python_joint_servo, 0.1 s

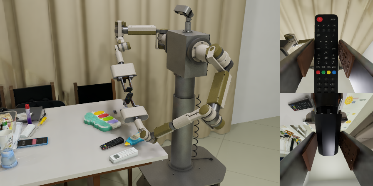R joints 0 72 -95 -76 -46 -19, 442 86 290, -2 72 -70, -100 -1 2, 37. L joints 45 56 -69 -13 -69 141, 442 79 203, 0 -95 31, 100 0 -1, 40. Camera 944 1679 871, -32 -88 -34, -94 34 0
right.servo_j([0.001, 1.255, -1.659, -1.320, -0.802, -0.326])
right.gripper.move(0.037)
left.servo_j([0.793, 0.977, -1.207, -0.235, -1.199, 2.469])
left.gripper.move(0.040)

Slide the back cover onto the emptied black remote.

right.servo_j([-0.013, 1.298, -1.634, -1.350, -0.799, -0.302])
right.gripper.move(0.034)
left.servo_j([0.797, 0.975, -1.207, -0.233, -1.198, 2.467])
left.gripper.move(0.000)
